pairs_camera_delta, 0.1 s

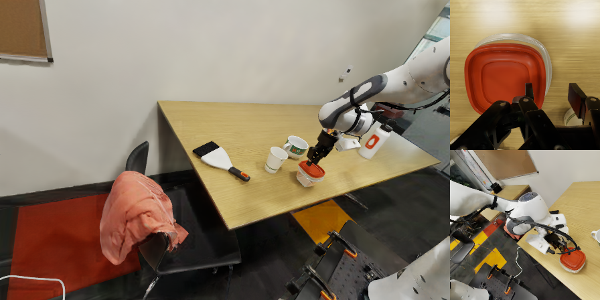R 398 58 1056, -26 79 56, -84 10 -54, 43. Camera 671, 28 -77 -57

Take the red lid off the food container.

position x=-4 y=-7 z=+9 rotation rx=+0.9 ry=-0.7 rz=+0.8 grip=+1
